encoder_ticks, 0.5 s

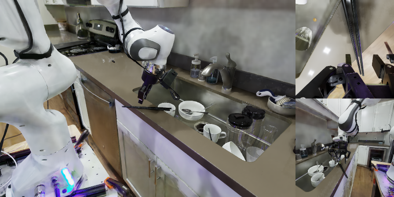R joints -60 3 67 -146 25 140 -133, 417 109 56, -12 31 -94, -86 -50 -5, 41. Camera -17 -506 467, 53 70 -48, 79 -61 -1
1361,2078,2815,390,2336,3638,535,41

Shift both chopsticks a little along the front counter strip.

1408,1923,2855,379,2233,3676,560,40
